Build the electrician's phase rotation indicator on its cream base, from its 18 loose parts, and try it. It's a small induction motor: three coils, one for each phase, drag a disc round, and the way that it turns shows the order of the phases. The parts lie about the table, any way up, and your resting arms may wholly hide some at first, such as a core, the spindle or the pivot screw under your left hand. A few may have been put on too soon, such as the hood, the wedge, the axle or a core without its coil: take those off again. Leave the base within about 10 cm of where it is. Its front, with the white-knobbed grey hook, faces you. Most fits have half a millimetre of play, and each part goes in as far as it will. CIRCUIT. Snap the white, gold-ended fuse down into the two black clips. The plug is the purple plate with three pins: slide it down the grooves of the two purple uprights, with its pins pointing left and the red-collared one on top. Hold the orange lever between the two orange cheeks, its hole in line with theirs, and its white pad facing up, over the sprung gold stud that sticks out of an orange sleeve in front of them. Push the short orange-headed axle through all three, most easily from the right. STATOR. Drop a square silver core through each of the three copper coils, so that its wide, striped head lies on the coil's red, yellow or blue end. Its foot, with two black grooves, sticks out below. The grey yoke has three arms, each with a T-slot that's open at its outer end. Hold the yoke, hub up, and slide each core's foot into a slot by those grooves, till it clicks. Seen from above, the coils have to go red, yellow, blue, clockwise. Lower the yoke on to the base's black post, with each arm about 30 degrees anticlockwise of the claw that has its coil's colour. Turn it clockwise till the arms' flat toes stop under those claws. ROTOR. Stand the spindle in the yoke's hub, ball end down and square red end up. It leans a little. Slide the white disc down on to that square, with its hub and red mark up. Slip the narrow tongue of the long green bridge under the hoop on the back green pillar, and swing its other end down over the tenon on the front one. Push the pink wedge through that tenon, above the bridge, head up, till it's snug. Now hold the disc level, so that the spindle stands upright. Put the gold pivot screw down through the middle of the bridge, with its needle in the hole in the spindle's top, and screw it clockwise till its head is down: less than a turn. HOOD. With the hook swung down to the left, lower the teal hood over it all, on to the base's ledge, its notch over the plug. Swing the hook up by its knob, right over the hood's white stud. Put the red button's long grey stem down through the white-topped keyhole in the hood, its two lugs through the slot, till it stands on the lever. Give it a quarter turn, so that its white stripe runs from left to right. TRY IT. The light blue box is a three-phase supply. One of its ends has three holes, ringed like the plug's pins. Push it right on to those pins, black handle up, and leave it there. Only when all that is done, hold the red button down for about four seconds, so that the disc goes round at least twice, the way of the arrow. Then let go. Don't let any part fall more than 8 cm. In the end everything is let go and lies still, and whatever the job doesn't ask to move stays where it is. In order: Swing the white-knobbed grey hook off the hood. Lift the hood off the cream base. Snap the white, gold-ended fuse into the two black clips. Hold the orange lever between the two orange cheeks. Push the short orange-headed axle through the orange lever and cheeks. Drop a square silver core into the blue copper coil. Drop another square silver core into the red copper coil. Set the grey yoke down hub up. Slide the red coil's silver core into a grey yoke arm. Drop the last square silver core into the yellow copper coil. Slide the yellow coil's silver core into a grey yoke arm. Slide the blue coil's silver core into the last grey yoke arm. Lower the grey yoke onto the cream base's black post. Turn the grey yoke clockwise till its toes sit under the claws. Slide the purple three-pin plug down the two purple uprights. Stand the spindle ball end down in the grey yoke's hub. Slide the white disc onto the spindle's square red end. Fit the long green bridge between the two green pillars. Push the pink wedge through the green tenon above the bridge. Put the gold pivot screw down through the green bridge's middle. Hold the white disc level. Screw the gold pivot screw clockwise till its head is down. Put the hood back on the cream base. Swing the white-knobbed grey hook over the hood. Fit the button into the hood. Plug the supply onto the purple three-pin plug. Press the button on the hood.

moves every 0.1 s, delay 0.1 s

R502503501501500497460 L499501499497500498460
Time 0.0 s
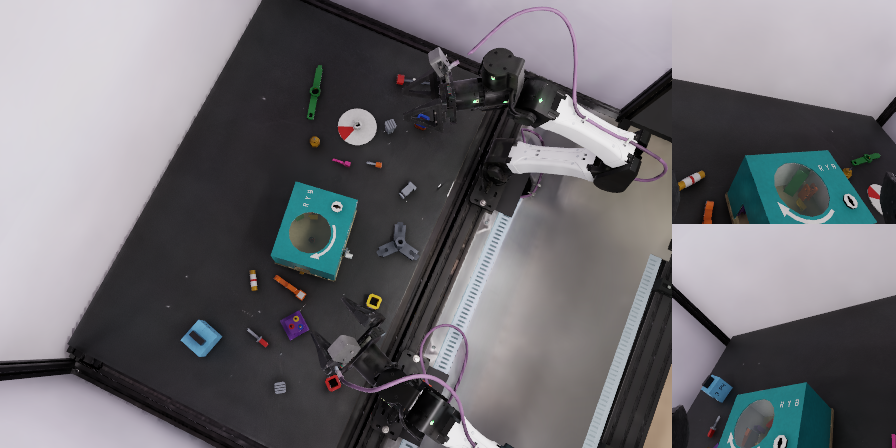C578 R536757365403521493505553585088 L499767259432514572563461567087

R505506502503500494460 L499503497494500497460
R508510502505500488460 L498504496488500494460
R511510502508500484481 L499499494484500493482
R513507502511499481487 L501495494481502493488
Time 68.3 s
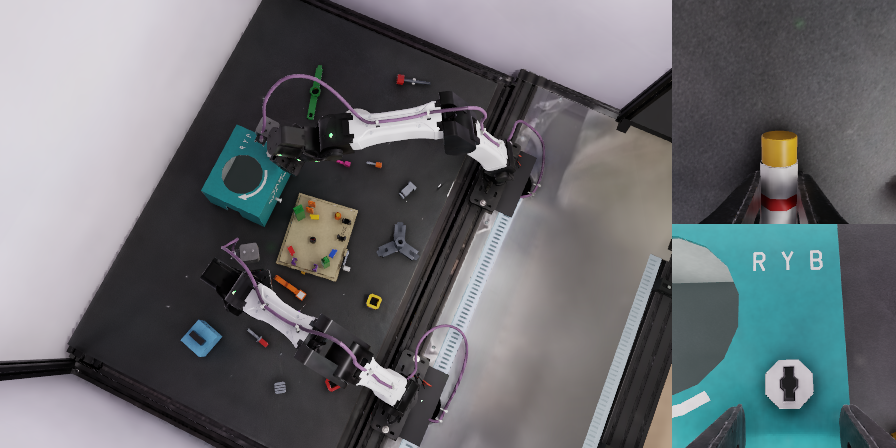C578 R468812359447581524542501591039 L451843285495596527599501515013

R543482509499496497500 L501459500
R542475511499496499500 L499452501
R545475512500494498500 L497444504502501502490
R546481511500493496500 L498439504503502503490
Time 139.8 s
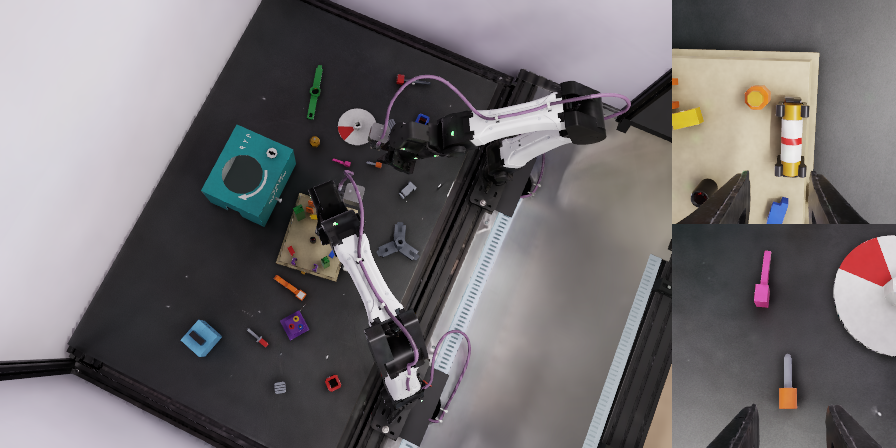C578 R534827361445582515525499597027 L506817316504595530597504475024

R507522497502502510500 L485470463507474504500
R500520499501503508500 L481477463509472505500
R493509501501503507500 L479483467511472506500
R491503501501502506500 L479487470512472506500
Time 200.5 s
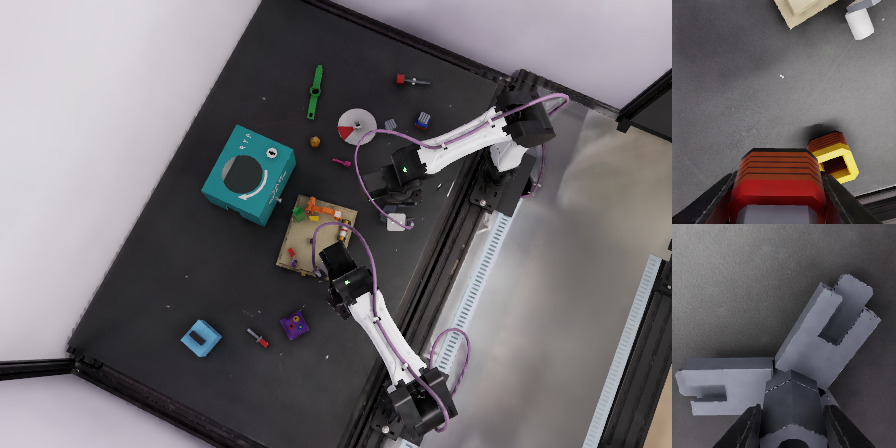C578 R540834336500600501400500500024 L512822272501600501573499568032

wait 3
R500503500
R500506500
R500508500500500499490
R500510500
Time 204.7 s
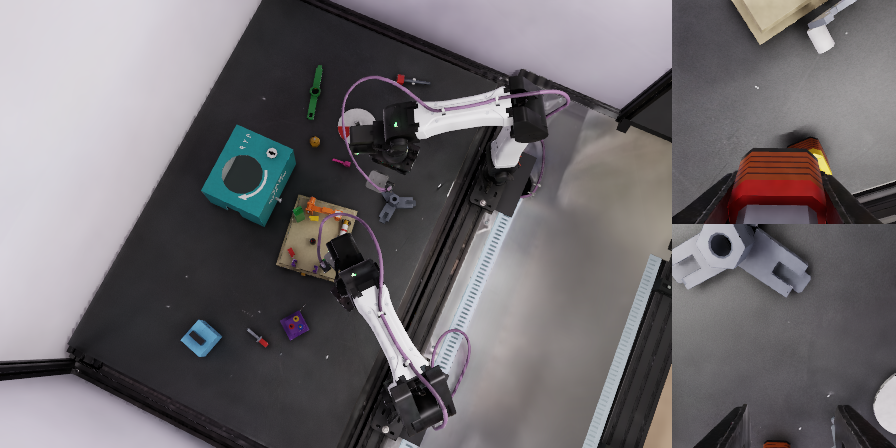C578 R537819355507600505411504545035 L515821279500600503575499566032

R503492527508520496500 L515511537497487499490
R502492527508519497500 L515510538498486499490
R502492527508520497500 L517511541498485499490
R502492522507515497500 L513511529498488499490
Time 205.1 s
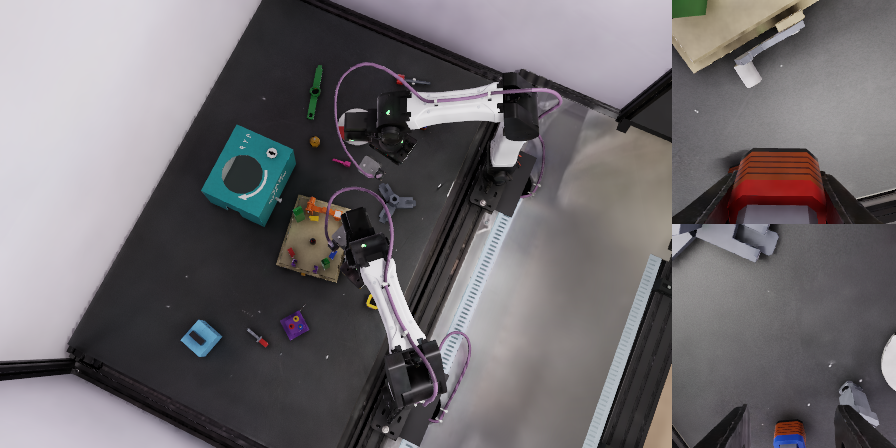C578 R537819363512599507422505562035 L520822293500600502570498572032

R503492522507515497500 L513512528497487499490
R503492524507516496500 L514513529497487499490
R502492528508518496500 L517513538497486498490
R502493523507515497500 L514514526496489498490
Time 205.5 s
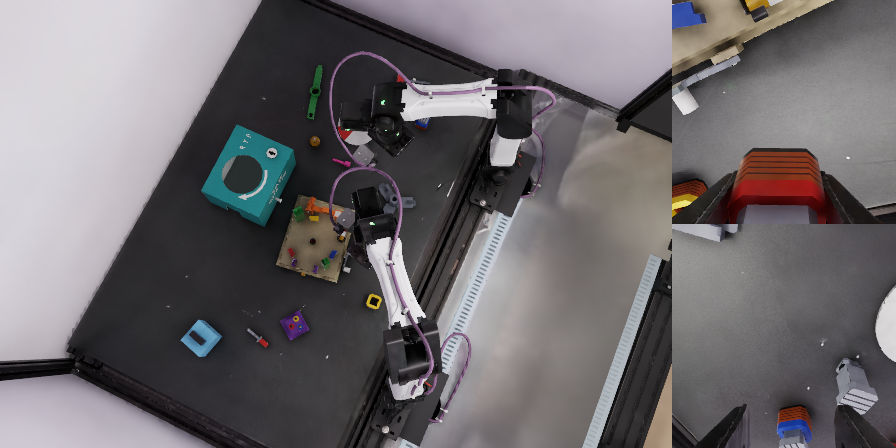C578 R536819368515599507430505571035 L523823303500600503564497577032

R503494528508517496500 L514517523495488498490
R503493533508520495500 L515518522495488498490
R502493530508517496500 L513516519495490498490
R503496532508517496500 L513518515495492498490
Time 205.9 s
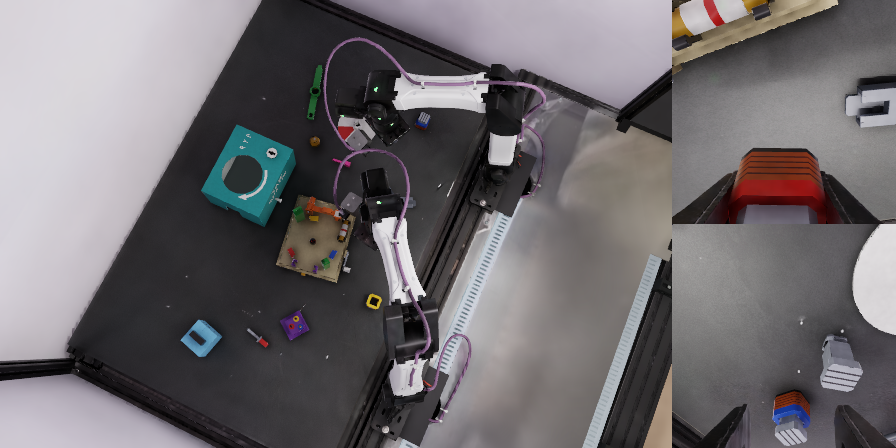C578 R535820377519598508445504583035 L528826315500600504558497582032

R505497529508515495500 L510519508495492498490
R504499525507513496500 L509521510495492498490
R503502520507510496500 L510524511495493498490
R504502512506507497500 L511525511495494498490
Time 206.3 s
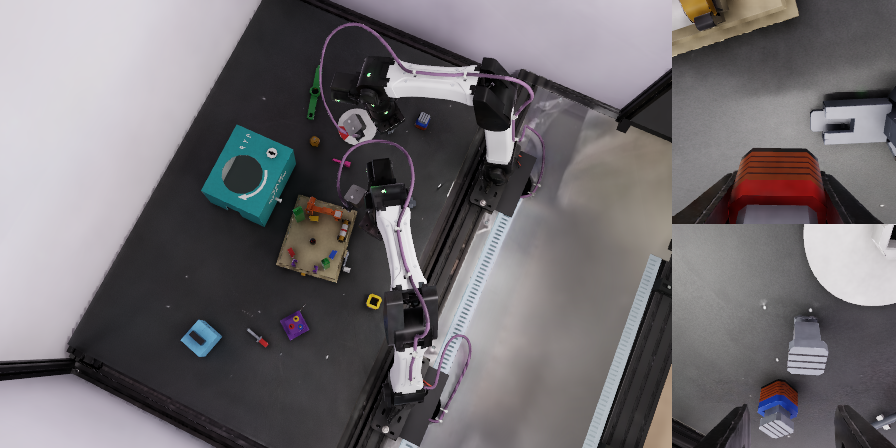C578 R535821383523597508454504589035 L529828319500600503554497584032

R502500508506505498500 L508521506496495498490
R502502507506503499500 L506519502497496498490
R502505507505503499500 L504517500498496499490
R503507506505502499500 L503518500497497499490
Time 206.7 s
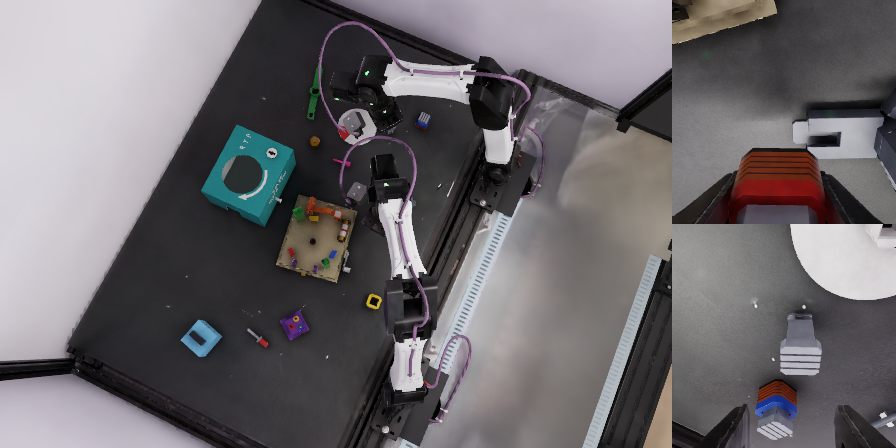C578 R535822384524597508457503590035 L531832321501600501553499585032

R504509505505502498500 L503520498497497499490
R504510505505502498500 L503523497496497499490
R504509505505502498500 L503524496496497499490
R504508505504502498500 L504524495496498498490
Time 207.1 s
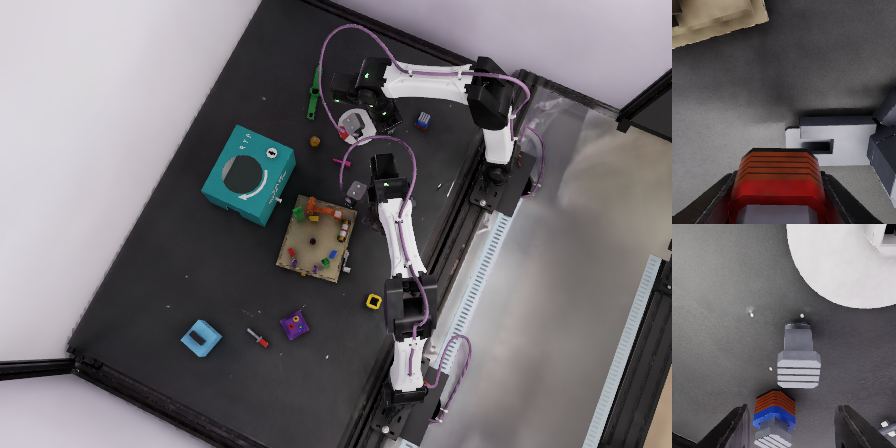C578 R535826384523597508457502590035 L531833323501600503552497585032

R504505505504502498500 L504523493495498498490
R504502505504502498500 L504521492495498498490
R504501505504502497500 L504520491494498498490
R505500505504502497500 L504520491494498499490
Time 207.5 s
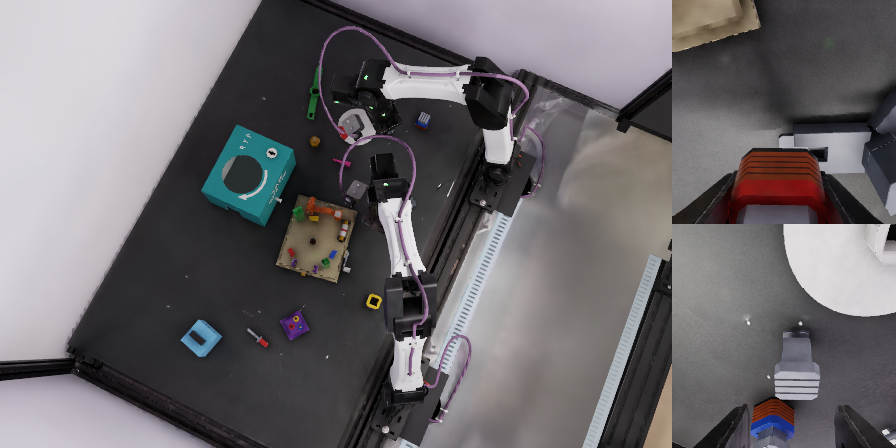C578 R535827384523597509457502590035 L531834323501600503552497585032

R505500505504502497500 L504520490494498499490
R505499504504501498500 L504518491495498499490
R504498503503501498500 L503511493497498499490
R504499501 L501503499
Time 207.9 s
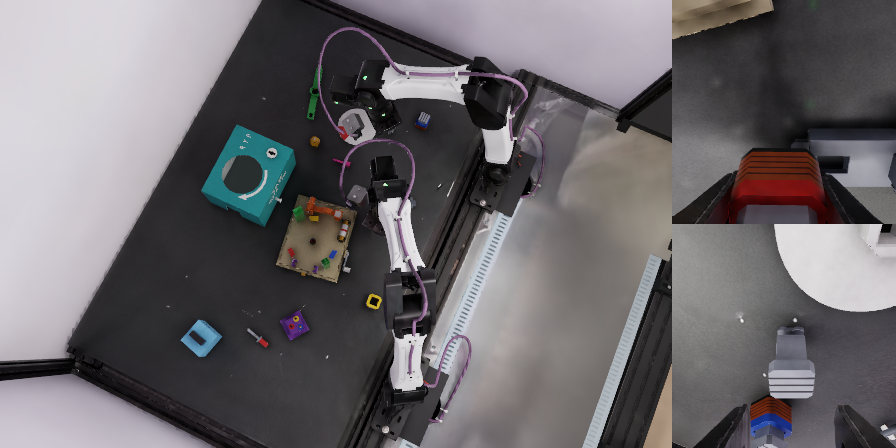C578 R535827385524596511458500591035 L532839321502600498551500586032

R503498500 L500498502
R502499499 L500497502
R502499498 L499497501
R502499498 L499497501
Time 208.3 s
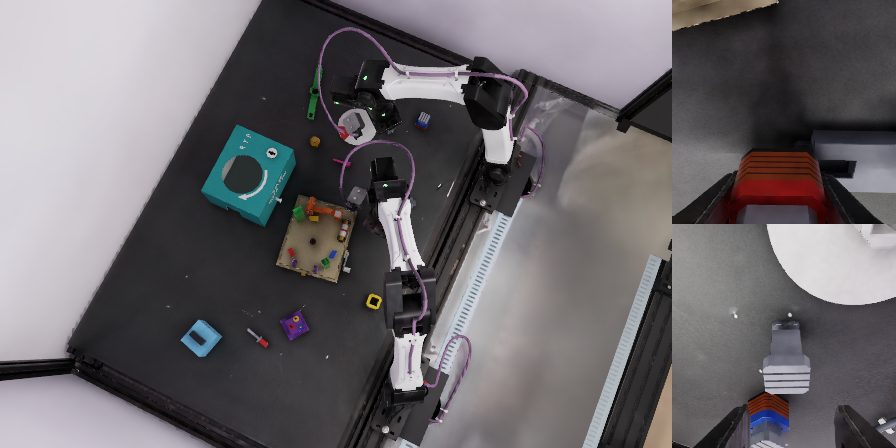C578 R536827386525596512459499591035 L532839321502600498550500587032

R501499498 L500497501
L499497501
L499497501
L499497501
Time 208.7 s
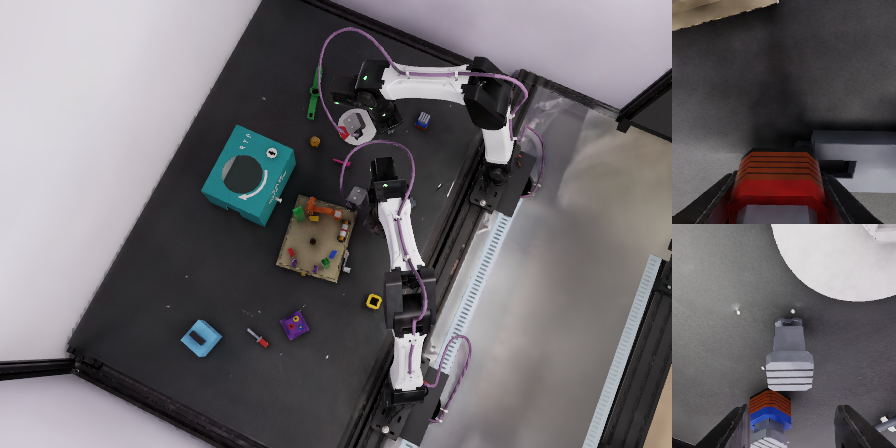C578 R536827386526596512459500591035 L532839321502600498550500587032

L500497501
L500498501
L499497501
L499498501
L500498501
L500498501
L500498501
L500498501
L500498501
L500498501
L500499502
L500500503
L500500503
L500501503
L500501503
L500502503
L500502503
L500502503
L500502502
L500502502
L500502502
L500502502
L500502501
L501503500
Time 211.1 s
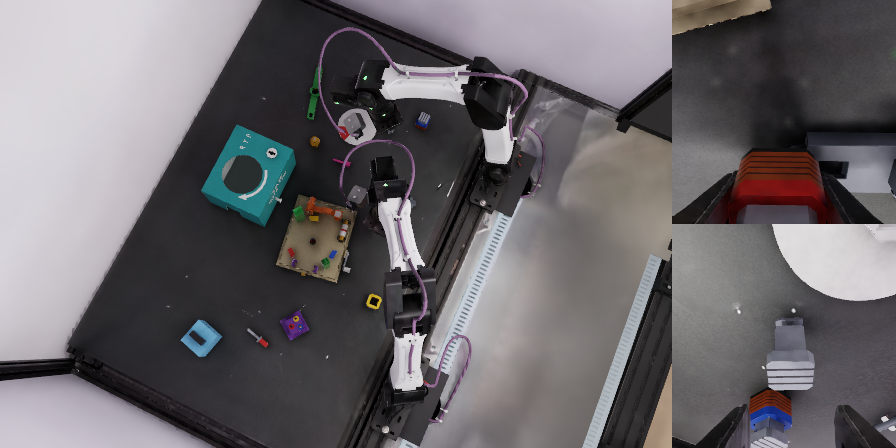C578 R536827386526596512459500591035 L532839322502600500550499587032

L501504499
L501504499
L501503499
L501503499
L500503499
hold
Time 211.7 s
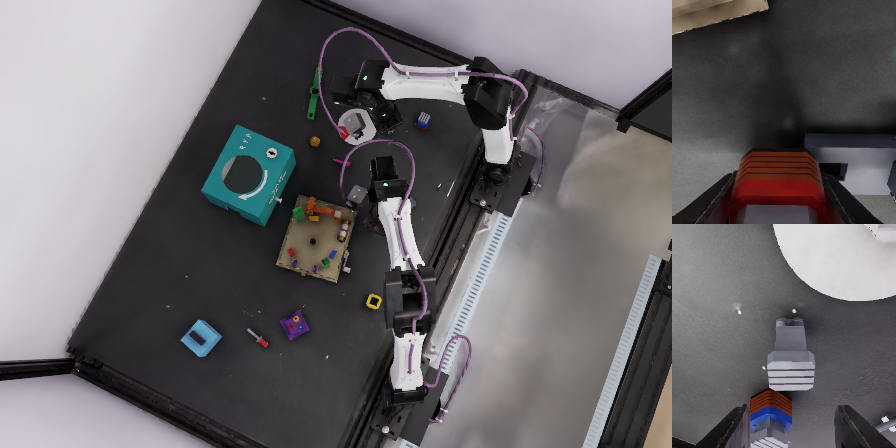C578 R536827386526596512459500591035 L532840322502600499550500586032

hold
hold
hold
hold
hold
hold
L500501500
hold
hold
hold
hold
hold
hold
hold
L500502499
hold
hold
L500501498
L500500498
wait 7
L500501498
L501501498
hold
hold
L501500498
L501500498
L501500498
hold
hold
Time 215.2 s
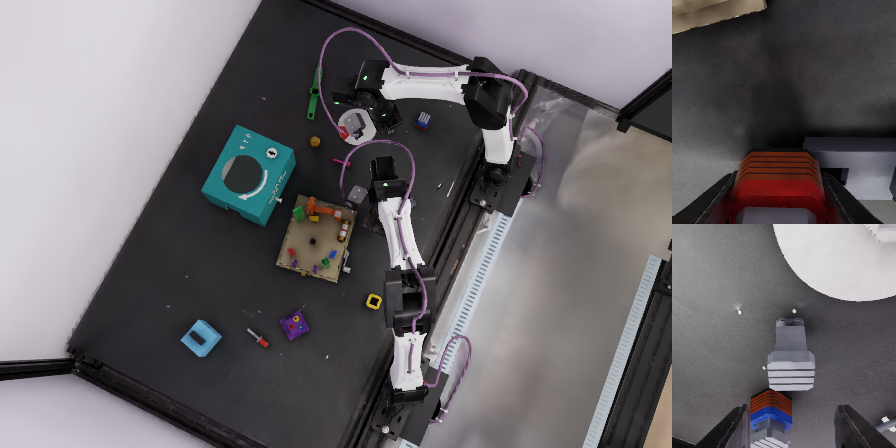C578 R536827386526596512459500591035 L532840322502600499550500586032

L501500498
L501500498
hold
L501500498
L501499500
L501498502
L501498503
L502498505
L503498507
L503497509
L504497510
L505497511
L505498511
L504498510
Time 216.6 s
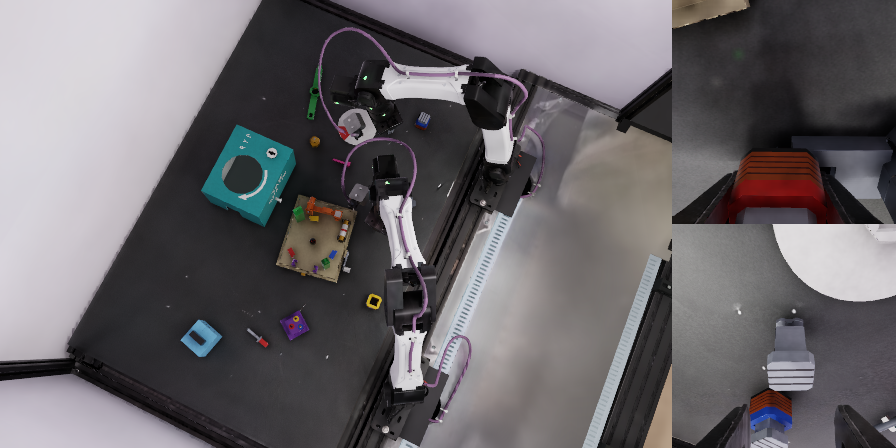C578 R536827386526596512459500591035 L533840323502600499551500586032

L503498509
L503497508
L502497507
L502497506
